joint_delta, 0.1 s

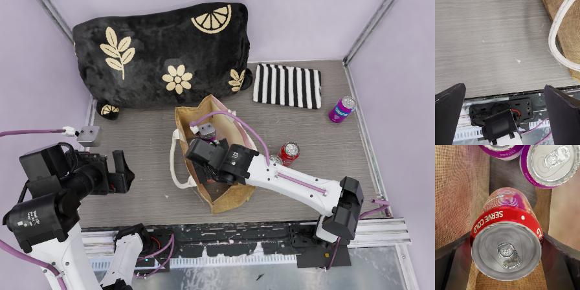R joints 62 105 96 -56 16 38, 215 55 159, 43 24 -87, 37 -92 -7, 66. L joints 15 56 87 -85 18 13, 170 307 298, 62 -15 -77, -9 -99 12, 85. Camera -1 36 910, 37 0 -93, -4 -100 -2

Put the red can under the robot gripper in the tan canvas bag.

R491499424608517498484 L500500500500500500501
